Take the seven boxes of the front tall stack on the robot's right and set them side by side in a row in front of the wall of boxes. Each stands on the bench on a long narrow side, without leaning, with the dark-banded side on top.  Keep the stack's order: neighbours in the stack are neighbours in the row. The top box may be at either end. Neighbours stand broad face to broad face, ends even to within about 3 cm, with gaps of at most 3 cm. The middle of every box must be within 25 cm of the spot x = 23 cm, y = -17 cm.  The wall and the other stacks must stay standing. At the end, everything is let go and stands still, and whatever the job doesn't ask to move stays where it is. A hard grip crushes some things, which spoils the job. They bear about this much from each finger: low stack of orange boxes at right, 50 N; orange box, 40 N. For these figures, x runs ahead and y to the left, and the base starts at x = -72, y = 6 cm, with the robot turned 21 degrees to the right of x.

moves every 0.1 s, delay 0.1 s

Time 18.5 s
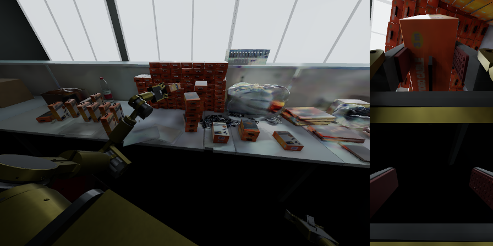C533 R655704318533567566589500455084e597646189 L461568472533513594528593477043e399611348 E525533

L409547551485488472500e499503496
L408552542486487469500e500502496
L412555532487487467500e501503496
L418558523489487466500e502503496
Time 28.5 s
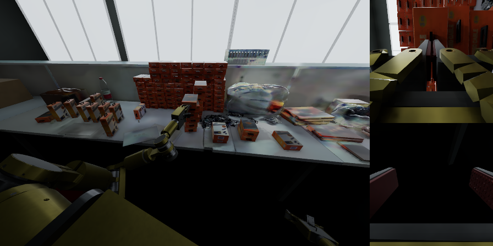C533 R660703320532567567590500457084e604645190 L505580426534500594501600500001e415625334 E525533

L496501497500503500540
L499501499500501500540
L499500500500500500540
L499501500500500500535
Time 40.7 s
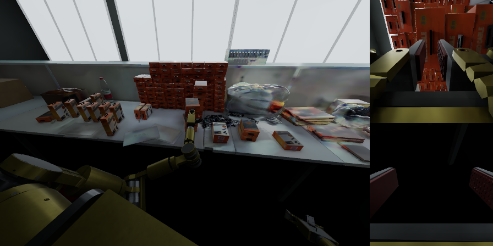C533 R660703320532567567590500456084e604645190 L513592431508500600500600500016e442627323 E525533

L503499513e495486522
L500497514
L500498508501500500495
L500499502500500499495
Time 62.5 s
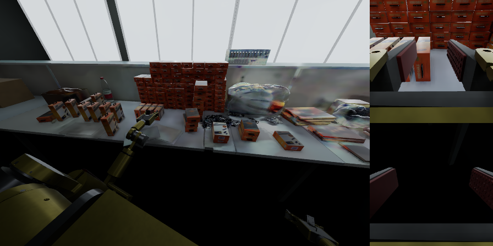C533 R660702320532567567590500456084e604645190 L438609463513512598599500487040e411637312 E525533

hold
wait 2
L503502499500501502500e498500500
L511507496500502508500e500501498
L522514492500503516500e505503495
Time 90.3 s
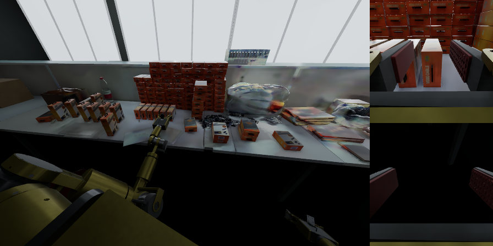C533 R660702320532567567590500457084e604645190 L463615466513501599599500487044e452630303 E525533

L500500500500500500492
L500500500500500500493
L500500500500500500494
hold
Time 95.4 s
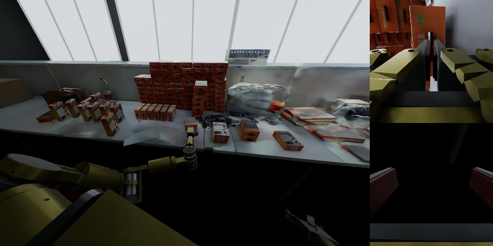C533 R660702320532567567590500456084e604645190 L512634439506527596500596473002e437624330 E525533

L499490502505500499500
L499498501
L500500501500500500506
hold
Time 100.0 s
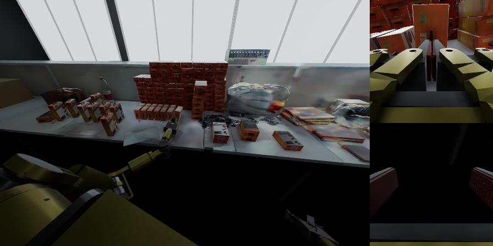C533 R660702320532567567590500456084e604645190 L481626467514506599598515485001e416631326 E525533

L499502513499498490500
L499501514499498489500
L499500509499499492500
L499505507
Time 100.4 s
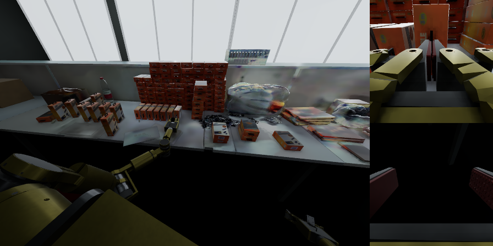C533 R660702320532567567590500456084e604645190 L481627472512505599599501488001e419629328 E525533

L499511507498500500500
L499513507
L499512506498500500500
L499511505
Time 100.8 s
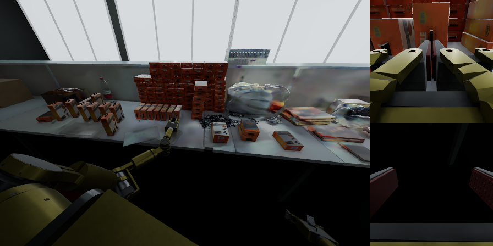C533 R660702320532567567590500456084e604645190 L481630475513507599599500487001e420627330 E525533

L499507503
L500505501502500500500
L500502500502500500525
L500501499500500501525
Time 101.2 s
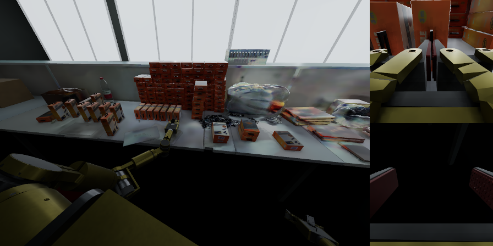C533 R660702320532567567590500456084e604645190 L480634476513507599599499487003e419627330 E525533

L497487479500500500529
L494473459500500500514
L493473451499500499524
L494473451499500499519
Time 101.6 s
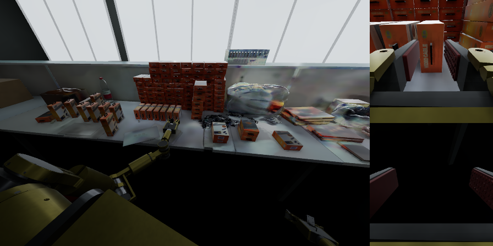C533 R660702320532567567590500456084e604645190 L479626465512506599599501488035e417633322 E525533

L495472451500500499540
L495471452500500499535e498514470
L497484472500501499526
L500497493500501499509
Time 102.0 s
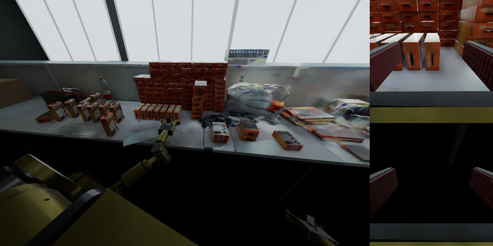C533 R660702320532567567590500456084e604645190 L476614446512506599599500488078e415639311 E525533

hold
hold
hold
hold
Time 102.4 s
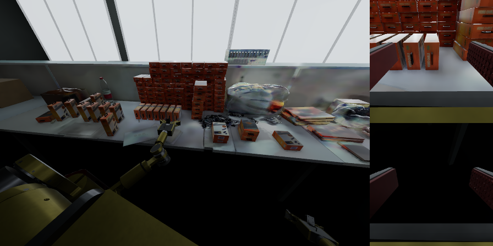C533 R660702320532567567590500456084e604645190 L476613445513506599599500487082e415640310 E525533

hold
hold
hold
hold
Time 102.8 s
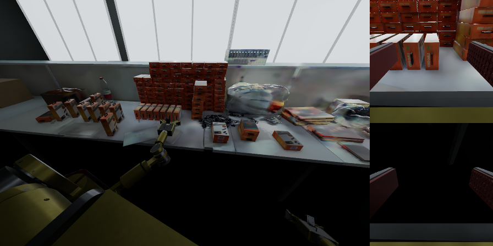C533 R660702320532567567590500456084e604645190 L476613445513506599599500487082e415640310 E525533

hold
hold
hold
hold
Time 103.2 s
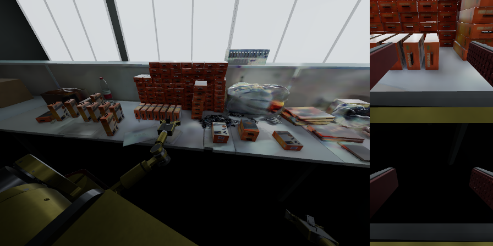C533 R660702320532567567590500456084e604645190 L476613445513506599599500487082e415640310 E525533

hold
hold
hold
hold
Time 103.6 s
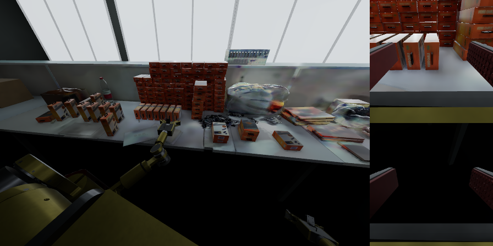C533 R660702320532567567590500456084e604645190 L476613445513506599599500487082e415640310 E525533

done
